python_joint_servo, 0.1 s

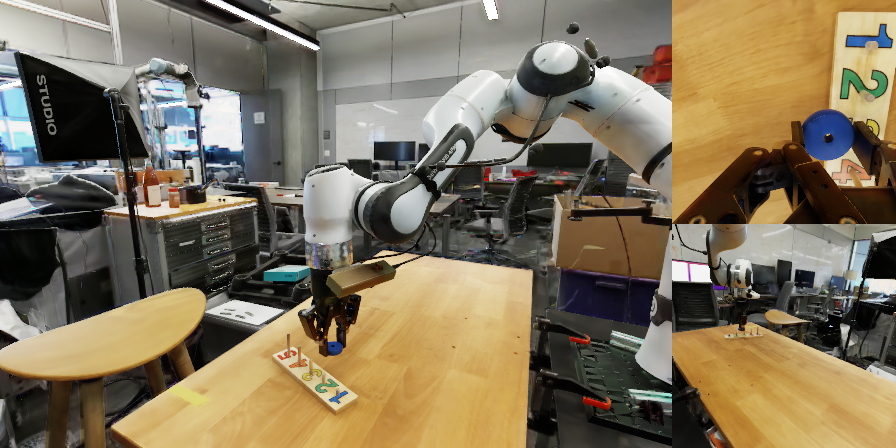R joints -16 48 46 -102 -44 129 70, 579 277 68, -2 0 -100, 32 95 -1, 38. Camera 251 809 441, 50 -84 -20, -86 -51 -1
arm.servo_j([-0.273, 0.844, 0.811, -1.776, -0.770, 2.259, 1.226])
arm.gripper.move(0.038)

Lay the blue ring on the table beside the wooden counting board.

arm.servo_j([-0.403, 0.772, 0.832, -1.902, -0.781, 2.323, 1.180])
arm.gripper.move(0.000)
